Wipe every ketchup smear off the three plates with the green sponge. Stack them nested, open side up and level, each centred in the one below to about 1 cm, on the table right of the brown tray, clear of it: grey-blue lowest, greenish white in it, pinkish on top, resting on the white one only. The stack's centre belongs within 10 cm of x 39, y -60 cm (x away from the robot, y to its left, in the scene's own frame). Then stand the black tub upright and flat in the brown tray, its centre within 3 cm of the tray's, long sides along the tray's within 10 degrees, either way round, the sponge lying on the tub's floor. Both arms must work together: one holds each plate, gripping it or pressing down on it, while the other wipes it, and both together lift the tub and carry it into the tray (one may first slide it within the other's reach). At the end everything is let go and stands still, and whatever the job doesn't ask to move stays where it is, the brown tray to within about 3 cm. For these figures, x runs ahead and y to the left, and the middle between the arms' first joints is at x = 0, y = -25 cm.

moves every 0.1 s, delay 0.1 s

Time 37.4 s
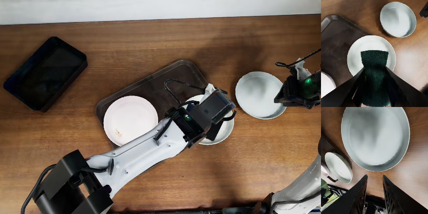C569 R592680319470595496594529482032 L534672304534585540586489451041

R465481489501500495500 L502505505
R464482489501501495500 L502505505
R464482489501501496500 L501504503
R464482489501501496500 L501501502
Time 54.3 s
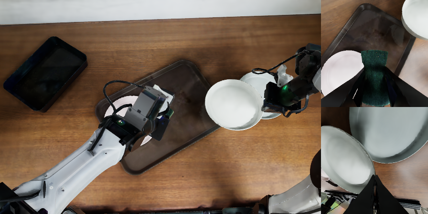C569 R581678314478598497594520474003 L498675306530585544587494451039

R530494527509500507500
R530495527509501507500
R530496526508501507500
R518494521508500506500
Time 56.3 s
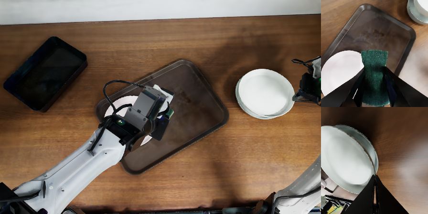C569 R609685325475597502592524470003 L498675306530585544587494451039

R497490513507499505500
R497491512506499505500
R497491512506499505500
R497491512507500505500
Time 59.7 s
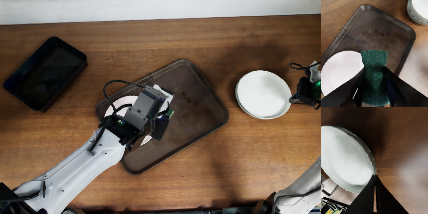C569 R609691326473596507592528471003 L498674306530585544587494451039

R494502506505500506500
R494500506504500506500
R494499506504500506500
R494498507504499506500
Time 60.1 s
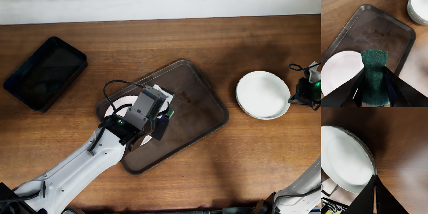C569 R609692326473596507592528471003 L498674306530585544587494451039

R494498507505499506500
R495498507505500506500
R495497507505500505500
R495497507505500505500
R494497507505499506500
R495497507505499506500
R495497507505500506500
R495497507505500505500
R495497507505500505500
R494497507505500505500
R494496507505500505500
R494496507504500506500
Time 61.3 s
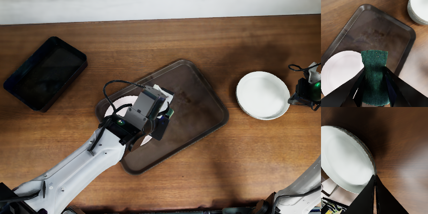C569 R609692326472596507592528471003 L498674306530585544587494451039

R495496507504500505500
R495496508505500505500
R495496508505500505500
R495496507505500505500
R495496507505500505500
R495496507505500505500
R495496507505500505500
R495496507504500505500
R495496506504499505500
R496496505503499504500
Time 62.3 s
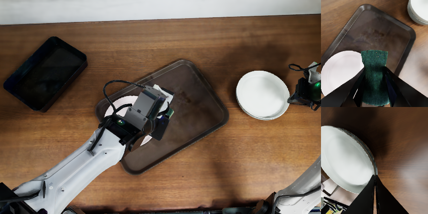C569 R609692326471595508591530472003 L498674306530585544587494451039

R497497505503499503500
R498497505503500503500
R498497505503500503500
R497497504503500503514 L497501499
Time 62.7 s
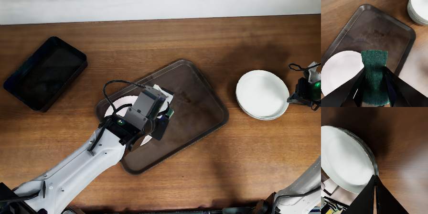C569 R608692327470595509591531472003 L498674306530585544587494451039

R498497504502500503511 L493501499
R498498504502499502506 L484501499501500501500
R498498504 L477503497
R501492503 L469508493500501502500
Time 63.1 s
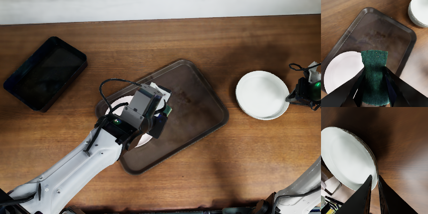C569 R608692327469595509590532472014 L495673307530584546588495453039

R502487502 L465512490500502503500
R506478503 L464512489500503503500
R511469505504500500500 L465511490500504503500
R510466508505499499519 L469510491500504502500
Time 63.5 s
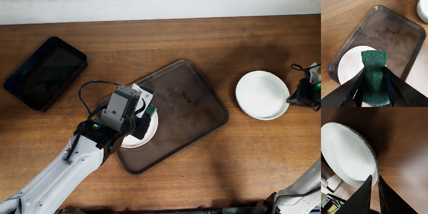C569 R608690325468594507590533471014 L483673307527583549589498455039

R507467508505498499519 L473511491499504502500
R497465508506497499509 L481512490499505502500
R491462507506497498500 L487512490498505502506
R478465505506496498500 L494512490497504501500
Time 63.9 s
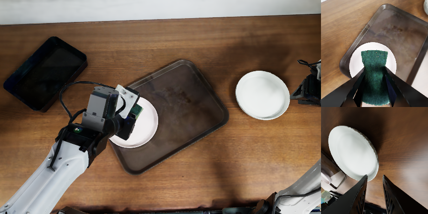C569 R609684324466594505590534471032 L473672307526582551589501454039

R469467506507496497500 L498511490497503500500
R457475502506495498500 L500512490497503500500
R453484499503497499500 L500512490497502500500
R454488497502498500500 L500512491497502500500
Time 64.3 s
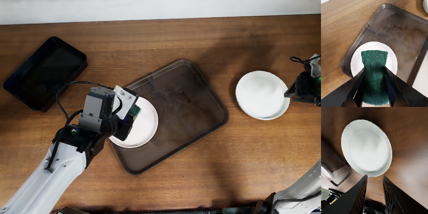C569 R600678324468595506592532477032 L473672307526582551588501453038

R455488497 L500511491497501500500
R455488497503499500500 L500511492497501500500
R455487497503499500500 L500511492497501500500
R454488497 L500511492497501500500
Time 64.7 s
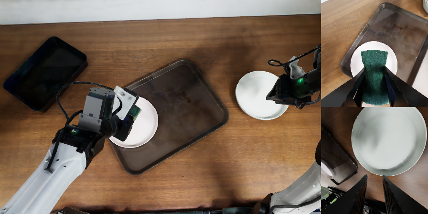C569 R585679322468595504593532481032 L473673307527582551588501452038

R455488496503500500500 L500511492497501500500
R455488496502500500500 L500511492497501500500
R455488496502500500500 L500508494
R455490496502500500500 L500505497
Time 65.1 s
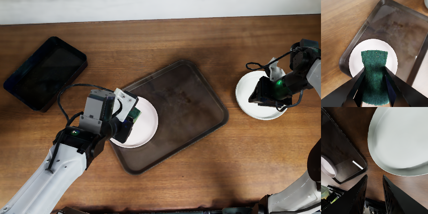C569 R571678320469595503594531485032 L473675305526583549588500452038

R455490495502500500500 L501502499
R456490495502500500500 L500502499
R457490495
R457490495502501499500
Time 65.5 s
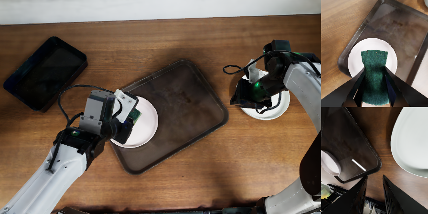C569 R556678318469595501594531489032 L473675305527583548588500452038

R457491495502501499500
R457491495502500499500
R458491495
R458491495502501499500
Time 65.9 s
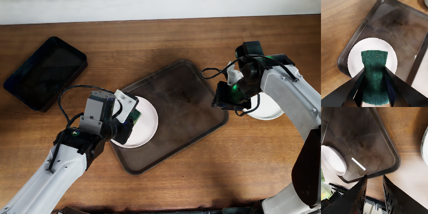C569 R541678315469595500595531493032 L473675304527583548587500452038

R458491495502501499500
R458491496502501500500
R458491498502501500500
R457491500502501500500
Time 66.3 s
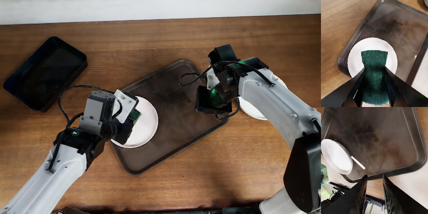C569 R527678312470595498595530496032 L473675304527583548587500452038

R455491503503500500500
R455493503
R459494503502501500500
R468493504
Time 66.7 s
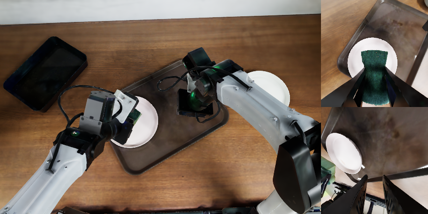C569 R513677309470595497596530499032 L473675304527583548587500452038

R474495506502502500500
R477497506
R478499505503501500500
R482497505
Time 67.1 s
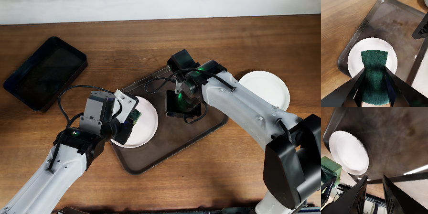C569 R506678308471596496596529499032 L473675304527583548587500452038

R486498506
R488499508503501501500
R489501507
R489502506
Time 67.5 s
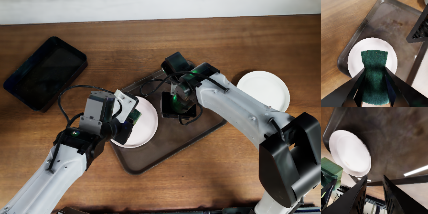C569 R504680308471596497596529499032 L473675304527583548587500452038

R490500505
R491501504
R491503504
R492502503
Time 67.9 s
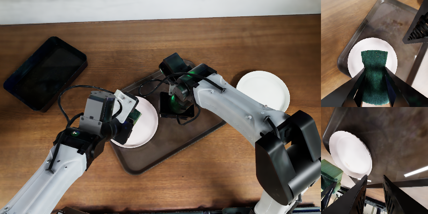C569 R502681309470596497596530499032 L473675304527583548587500452038

R494502502
R495500502
R496499502
R496499502
R496499502
R496499502
R496499502
R496499502
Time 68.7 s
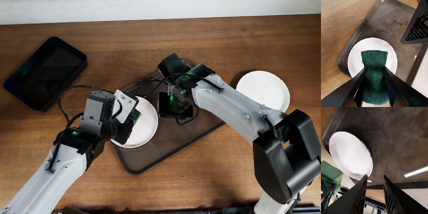C569 R501682309471596498596529499032 L473675304527583548587500452038

R497499502
R497498503
R498497503
R498497503
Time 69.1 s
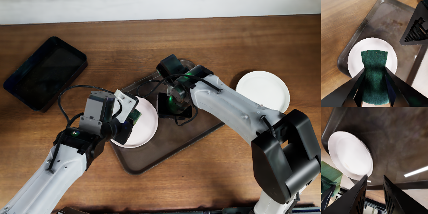C569 R501683309471596498596529499032 L473675304527583548587500452038

R497497502
R497497502
R498497502
R498497503
R498497503
R498497503
R498497503
R498497503
R498496503
R499497502
R499498501
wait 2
R498503500
R496508500
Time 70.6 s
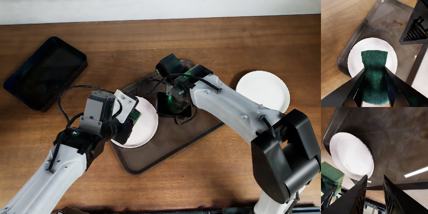C569 R500682310471596499596529499032 L473675304527583548587500452038

R494514499
R495519496
R496521494
R499521492497500498500
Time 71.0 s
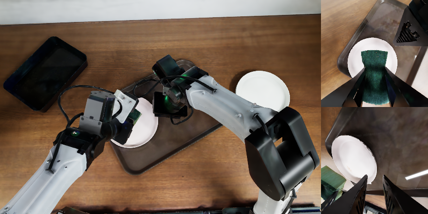C569 R497685312469595501595531500032 L473675304527583548587500452038

R502519490497500497500
R504519490497500497500
R503517491497501498500
R504518491497501498500
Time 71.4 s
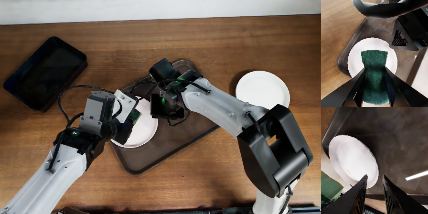C569 R495688312469595501595531501032 L473675304527583548587500452038

R505516490496500497500
R505516490496500497500
R504516491497500498500
R504514492497500498500
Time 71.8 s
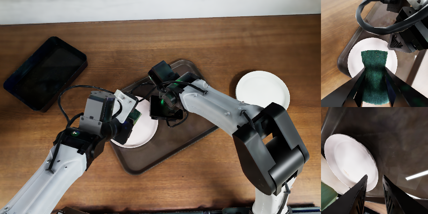C569 R495691312469595501595531500032 L473675304527583548587500452038

R506512491497500498500
R506510490497500497500
R506509491497500498500
R506508491497500498500
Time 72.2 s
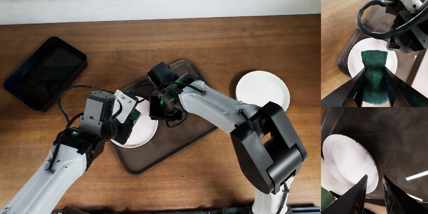C569 R494692312469595501595531500032 L473675304527583548587500452038

R506508491497500498500
R506508491497500498500
R506508491497500498500
R506508491497500498500
R506508491497500498500
R505507493
R503504496
R502502498
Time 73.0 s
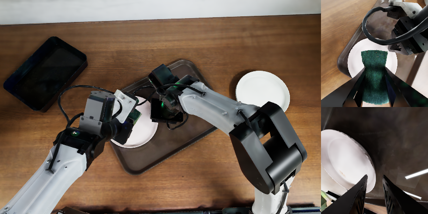C569 R495693310470596499596530500032 L473675304527583548587500452038

R501501498
R501501498
R501501498
R501501498
R501502498
R501501498
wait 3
R501501499500500500495 L500502501
R500501499500500500495 L501504501
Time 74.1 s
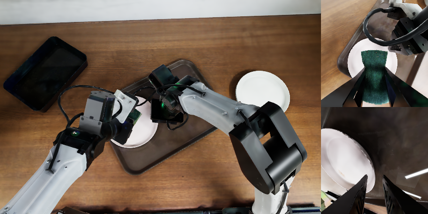C569 R496694309471596499596529500031 L473675304527583548587500452038

R500500500500500500493 L501510502
R499499501500500500493 L501515501
R499499501500500500493 L500518501
R499499501500500500493 L500519501
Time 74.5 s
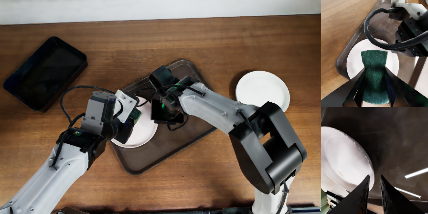C569 R496694309471596498596529499022 L473678306527583549588500452038

R499499501500500500493 L501518502
R499499501500500500493 L500519502
R499499501500500500494 L500520500
R499498502501500501495 L499522499
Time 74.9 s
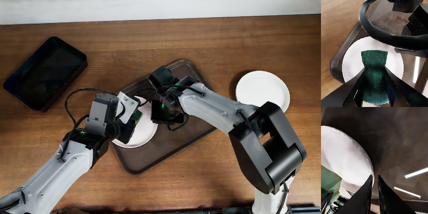C569 R496694309471596498596529499011 L473684307527583549588500452038

R499498503501500501495 L498524496
R499498502501500501495 L497525495
R499498503 L497524493
R499498503 L497523492
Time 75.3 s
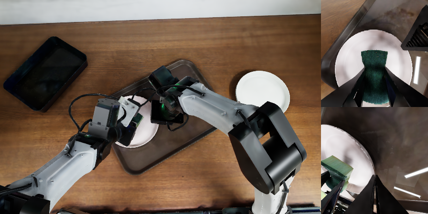C569 R496694309471596498596529499003 L473691306527583549588500452038

R499498502 L494517497
R499498503501500501506 L491513502
R499498503 L487511509497501502500
R499498502 L486511514497500502500
